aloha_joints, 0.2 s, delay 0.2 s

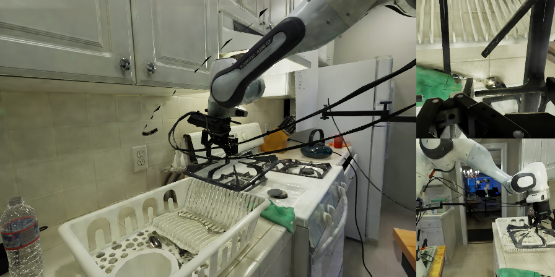R joints 21 28 -34 -100 10 133 91, 692 -122 193, 15 -15 -98, 95 -24 18, 85. Camera 397 534 385, 44 -88 -15, -89 -45 -3
[0.372, 0.495, -0.589, -1.737, 0.182, 2.327, 1.591, 0.95]

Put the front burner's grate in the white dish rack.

[0.455, 0.592, -0.576, -1.598, 0.148, 2.252, 1.729, 0.50]
